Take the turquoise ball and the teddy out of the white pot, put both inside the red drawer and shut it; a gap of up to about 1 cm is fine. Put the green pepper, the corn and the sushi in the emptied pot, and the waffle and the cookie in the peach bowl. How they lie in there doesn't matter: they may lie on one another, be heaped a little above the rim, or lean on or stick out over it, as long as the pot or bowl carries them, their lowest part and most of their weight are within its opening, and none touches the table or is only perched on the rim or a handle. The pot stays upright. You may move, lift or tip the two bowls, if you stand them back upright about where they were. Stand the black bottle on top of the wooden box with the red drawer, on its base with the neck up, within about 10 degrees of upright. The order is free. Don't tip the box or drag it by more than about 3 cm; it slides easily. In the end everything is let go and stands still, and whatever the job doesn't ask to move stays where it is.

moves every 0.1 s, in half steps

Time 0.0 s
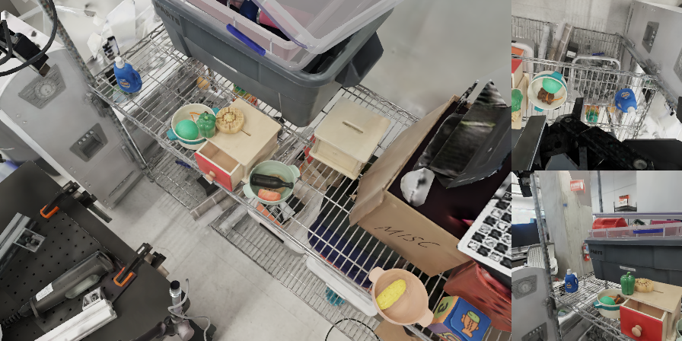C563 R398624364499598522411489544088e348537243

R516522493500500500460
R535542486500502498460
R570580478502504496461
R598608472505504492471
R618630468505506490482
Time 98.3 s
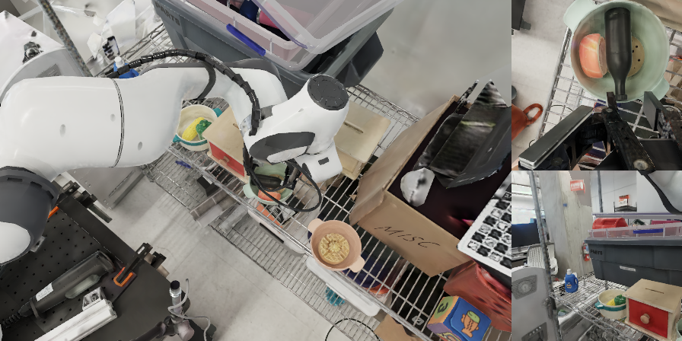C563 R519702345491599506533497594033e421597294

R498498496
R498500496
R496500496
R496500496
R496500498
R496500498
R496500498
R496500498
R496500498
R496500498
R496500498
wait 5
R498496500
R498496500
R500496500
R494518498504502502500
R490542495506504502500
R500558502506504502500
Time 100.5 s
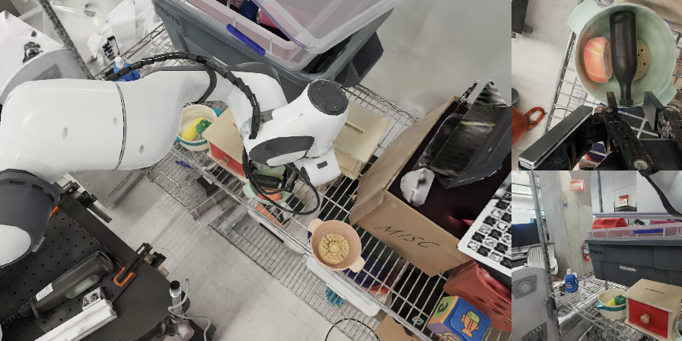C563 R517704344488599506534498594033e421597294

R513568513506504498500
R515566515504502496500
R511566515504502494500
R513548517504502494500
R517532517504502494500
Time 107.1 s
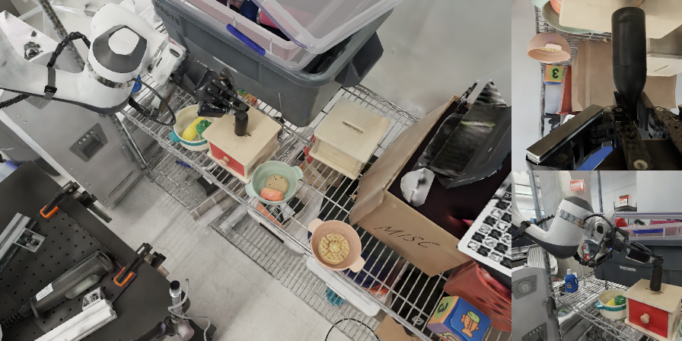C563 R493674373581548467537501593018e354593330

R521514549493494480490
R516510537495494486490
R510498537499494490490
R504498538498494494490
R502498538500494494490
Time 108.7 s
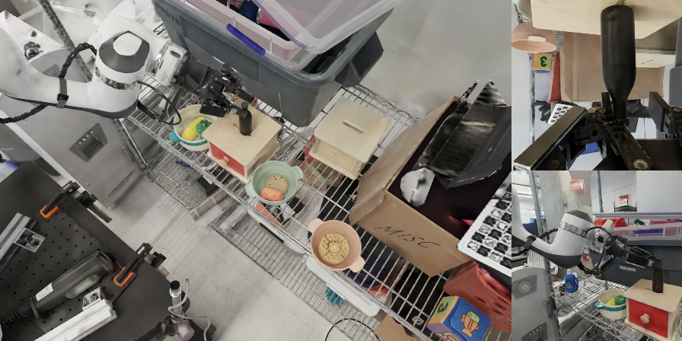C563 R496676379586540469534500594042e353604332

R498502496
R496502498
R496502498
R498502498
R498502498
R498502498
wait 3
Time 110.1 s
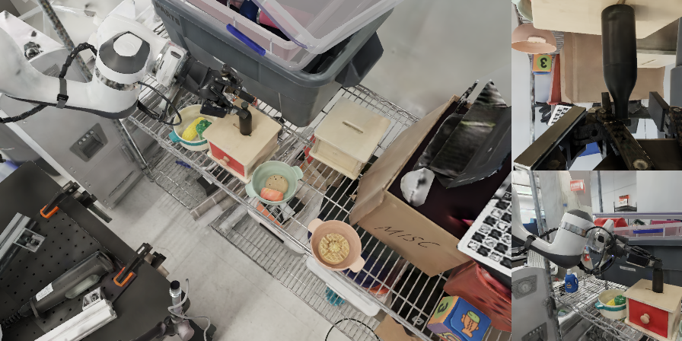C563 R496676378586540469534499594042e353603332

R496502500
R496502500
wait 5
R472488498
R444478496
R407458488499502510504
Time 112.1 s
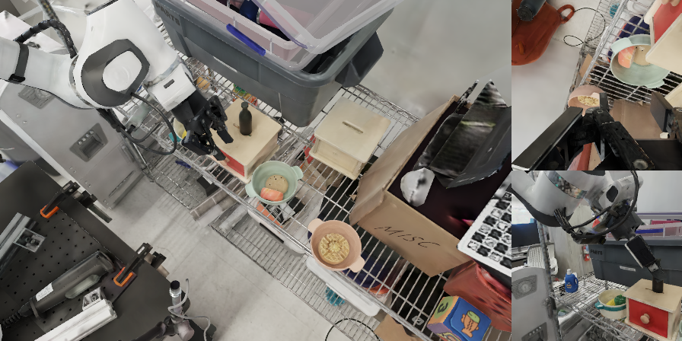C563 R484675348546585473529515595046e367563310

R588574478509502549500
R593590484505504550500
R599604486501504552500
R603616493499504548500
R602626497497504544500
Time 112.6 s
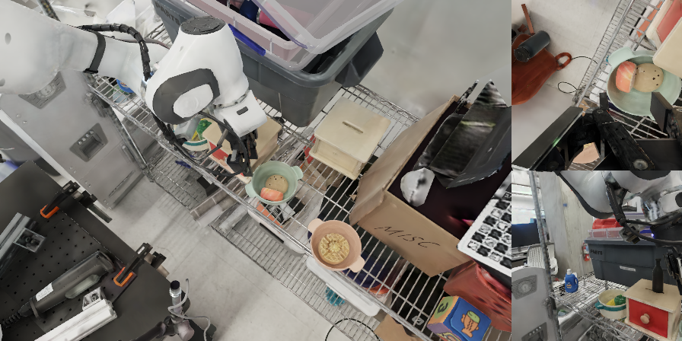C563 R498688344517597480522516596046e392570306

R588624502496504536500
R576618505494504528500
R554600504493504520500
R538586500493504516500
R524564496493504510500
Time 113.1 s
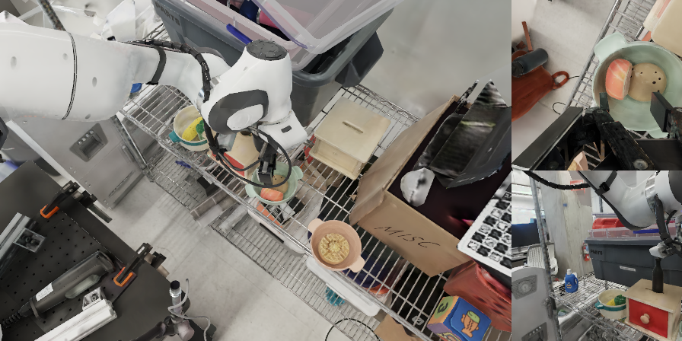C563 R508702345504598481519518596046e408588306

R517546491493506508500
R511536487494506506500
R507530484494506506500
R505530482494506506500
R503532480494506506500
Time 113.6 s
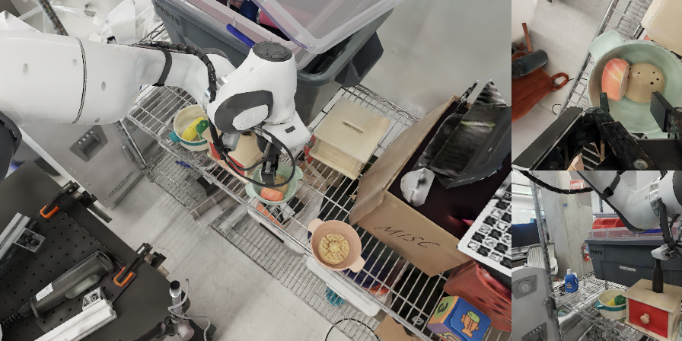C563 R509704346502598480519519596046e409592306

R507530484494506504500
R509522493
R506510500
R504500504
R502494504
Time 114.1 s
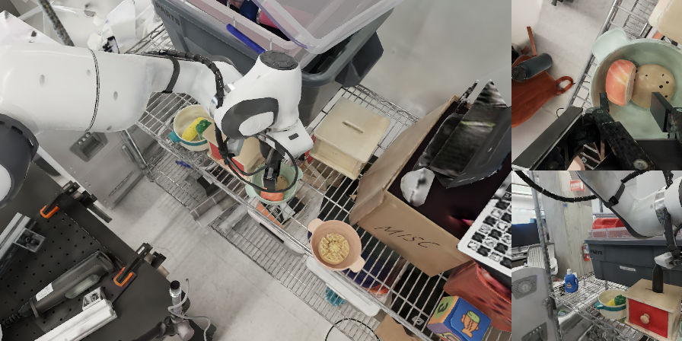C563 R510708344500598478520522596046e411596306

R500492500
R498494496
R496496496
R496498498
R494498498
R494500498
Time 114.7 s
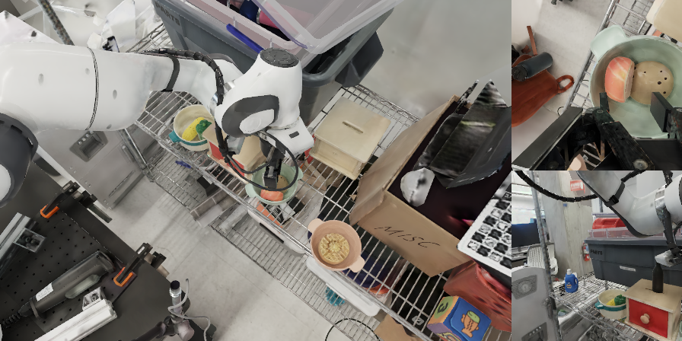C563 R510707345500597478521522595046e411596307

R494500498
R494500496
R496500496
R496500496
hold
hold
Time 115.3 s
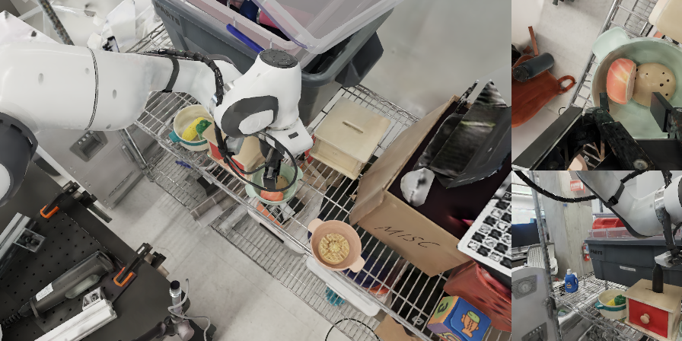C563 R510707344500597477521522595046e411596307

R498496500
R500496502
R500496502
hold
hold
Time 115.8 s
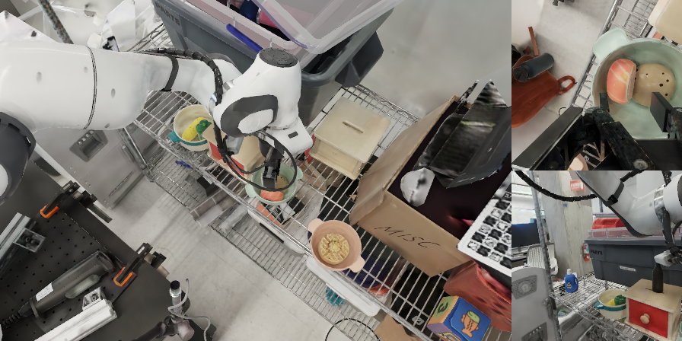C563 R509707344500597477521522595046e411596307

hold
hold
hold
R508522501508506503500
R516540501514514507500
R514560497514514507500
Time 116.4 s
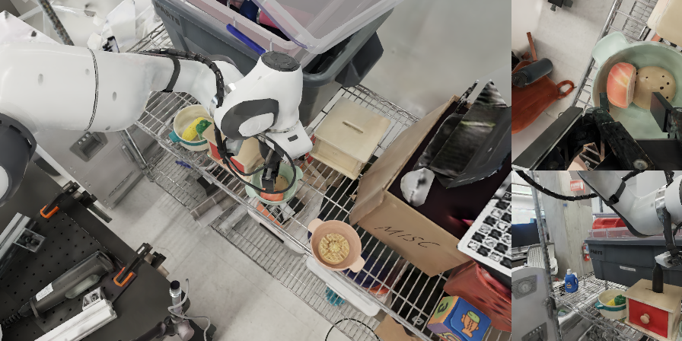C563 R509708344497598480524520595046e412596306

R514574493512512505500
R510576495508506501500
R506572498506504500500
R504550504
R506532506
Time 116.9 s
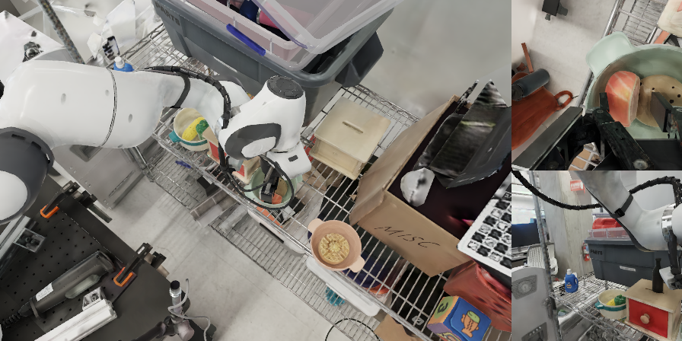C563 R508719341494598482527518595046e414600305

R509518509
R511512509
R511510509
R511510509
R512510507502500498460
R512510505502500498460
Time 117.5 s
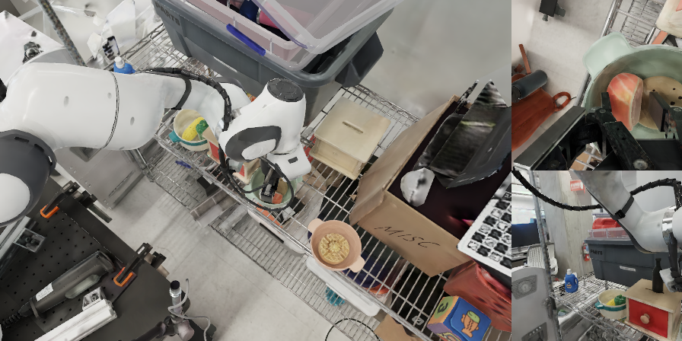C563 R508719341495599484527517595038e415601305

R510508505500500498460
R506506504500500498467
R504506504500500500467
R500506502500500500467
R500504500
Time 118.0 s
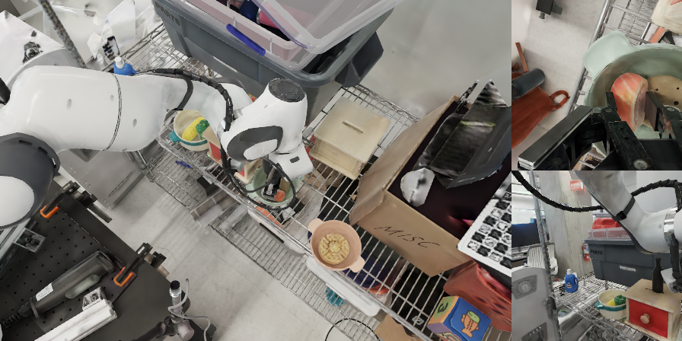C563 R510720342495599484528516595034e415602305

R498504498
R496504498
R496504498
R490486495
R486468493
R486456495
R486446495
R484448495
R483454491
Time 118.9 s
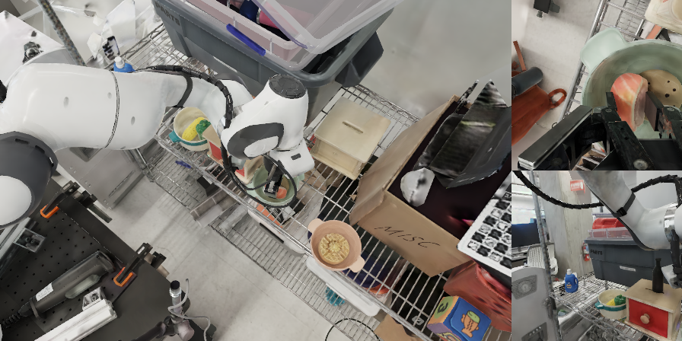C563 R511717343496599485528515595034e415601304

R485464491
R488470493
R489472491
R489472491
R489472491
R489472491
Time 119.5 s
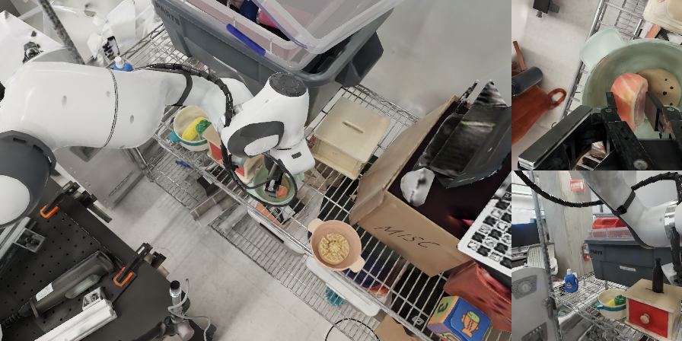C563 R511716343496599486528515595034e415600304

R488472493
R492478493
R495486492
R495496492
R495502492
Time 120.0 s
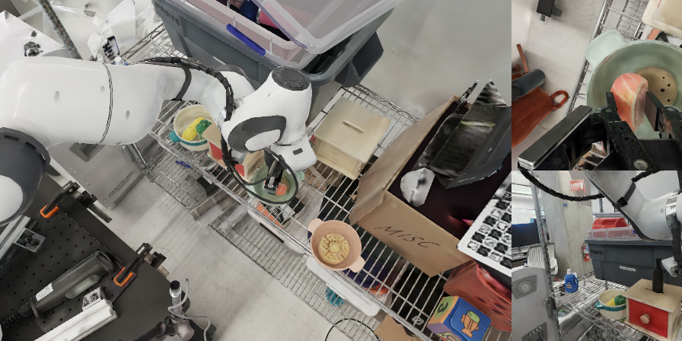C563 R510712343495599485528516595034e414598304

R494506494
R496504496
hold
hold
R504498500
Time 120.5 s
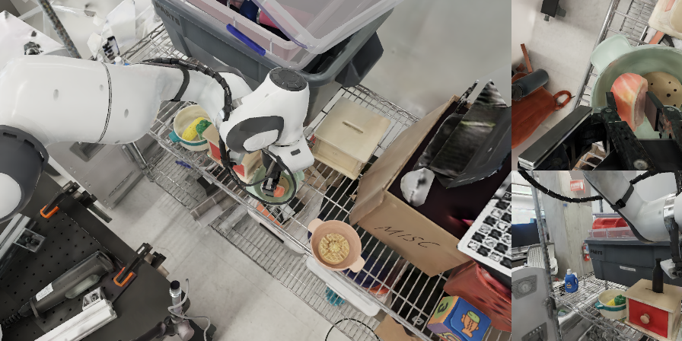C563 R509713342494598484527517595034e414598304

R506498500
R506500502
R504502502
R504504502
R504504502
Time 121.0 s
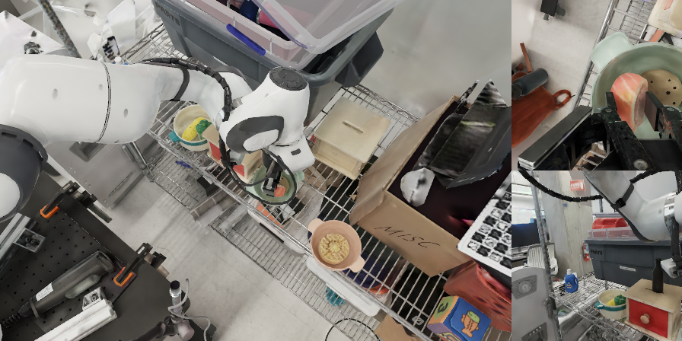C563 R509713342495599484528517595034e414597304

R502502502
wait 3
R492476501
R484450503
R471406510
R459368517500504500490
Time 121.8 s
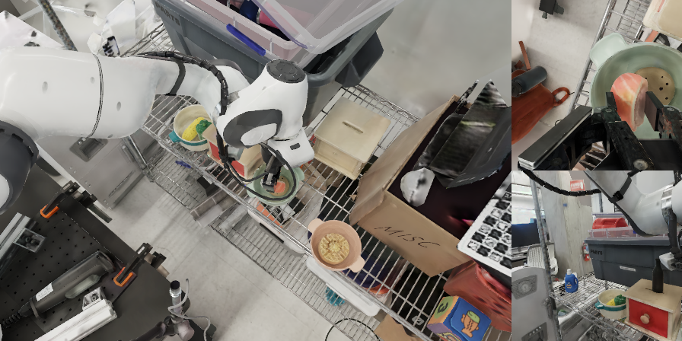C563 R509706344497599485527516595034e412593304

R432346524498506502490
R408340524498508504490
R386350531498508506490
R372364534498508506490
R361388543496508506490
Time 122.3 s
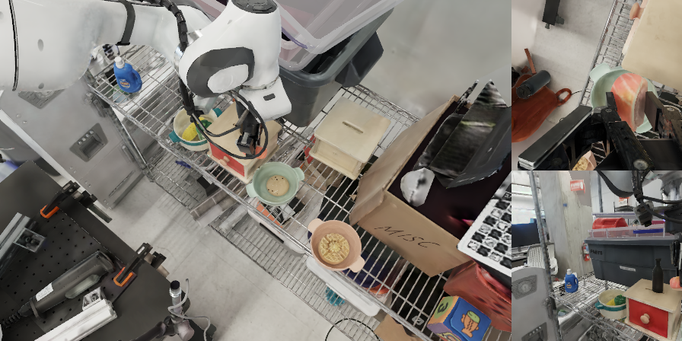C563 R495679354498599486531514594034e400574304

R354406553496510506490
R355436567496510506490
R359458577496510506490
R379492596496508504490
R398518616496508504490
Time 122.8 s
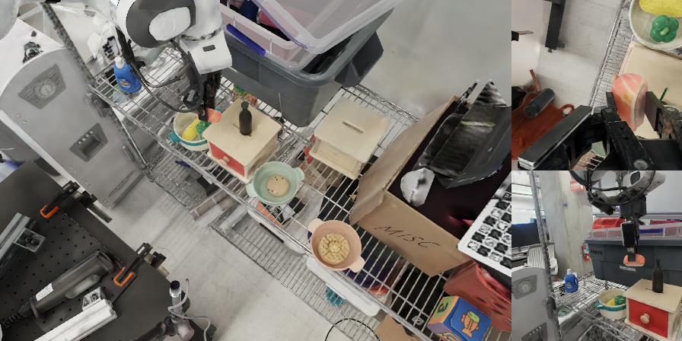C563 R469670371496599486535515593034e387565305

R416554621496508504490
R434578622496510502490
R453610613496510502490
R465632608496508502490
R480646589500508502490
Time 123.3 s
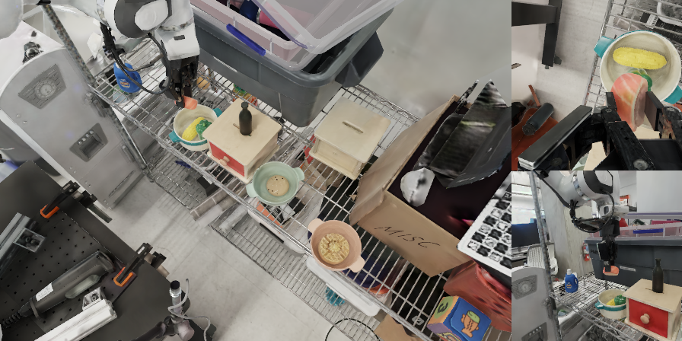C563 R454685390496598482538518591034e385575314

R491652572502508502490
R496634538504506502490
R495614514504504502490
R497584508504504504490
R499560510506504504490
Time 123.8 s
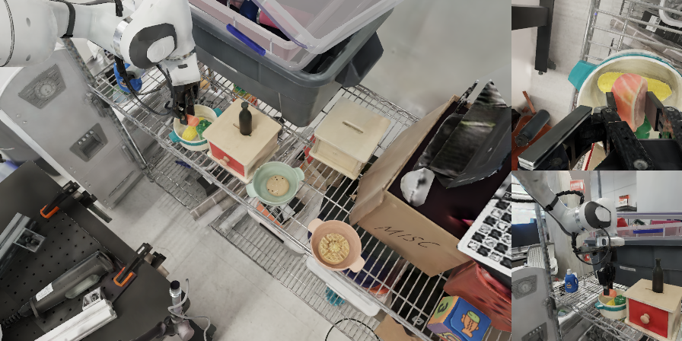C563 R452708392497598481540519590034e386588321

R501534514506504504490
R501520516506504504490
R501510516506504506490
R501506516506504506490
R501506516506504506490
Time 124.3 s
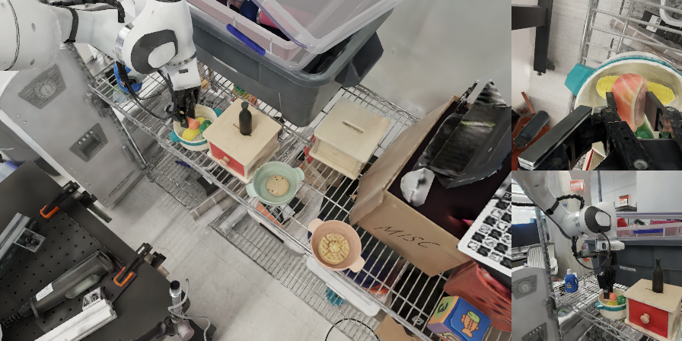C563 R452711392497598481540518590034e386590322

R501506516506504506490
R503506514506502504514
R503506512504500502510
R503504508502498502510
R502504504
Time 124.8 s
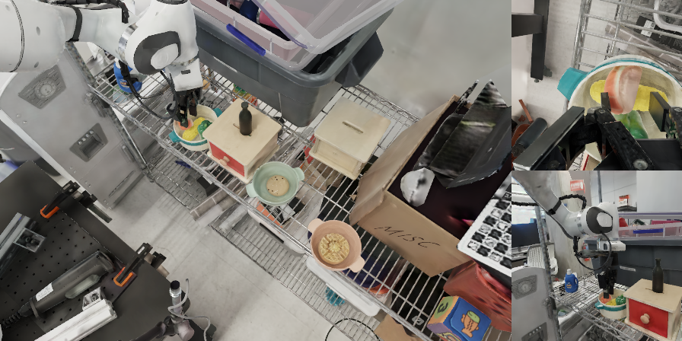C563 R452711394495599484542517589043e387591322

hold
hold
hold
R498496498
R498496498
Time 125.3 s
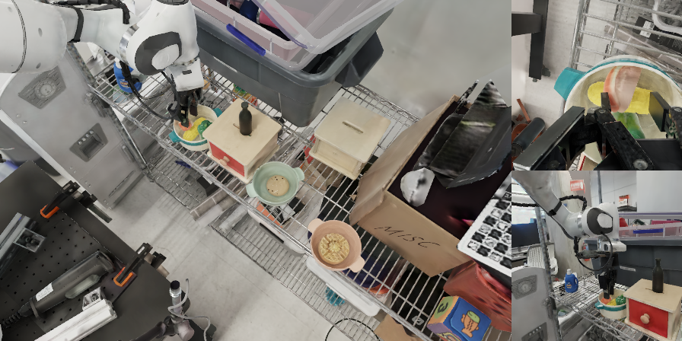C563 R452712394494599484540517590043e388592322

R498496496
R496498496
R496498496
R496498496
R496498496
R498498496
R498498498
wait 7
